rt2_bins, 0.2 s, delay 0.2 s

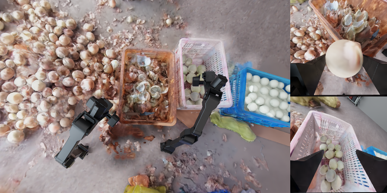R 474 -518 366, 75 -33 -57, -10 -91 40, 85. L 276 96 354, 44 -34 -83, -65 -76 -4, 76. Camera 171 6 1181, 20 -14 -97, -2 -99 14

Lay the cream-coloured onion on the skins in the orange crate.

0 128 128 128 128 128 128 0 128 128 128 128 128 128 149
